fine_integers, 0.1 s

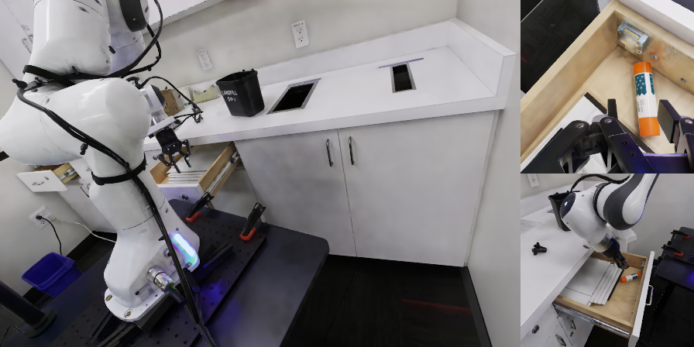R 328 338 -51, -29 -52 -80, -77 62 -13, 43. Camera -150 -498 356, 62 59 -51, 52 -80 -29
32811,33794,-5081,10664,-23513,5093,4306

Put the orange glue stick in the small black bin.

31285,35080,-8474,11135,-23262,5014,4346
